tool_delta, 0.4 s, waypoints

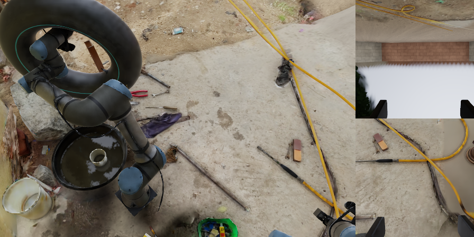R 541 966 201, 36 87 34, 70 -1 -72, 88. L -489 823 1164, 38 10 92, -92 0 39, 88. Camera 1523, 0 83 56, 100 0 0

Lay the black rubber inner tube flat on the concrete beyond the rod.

L503471503502499500500
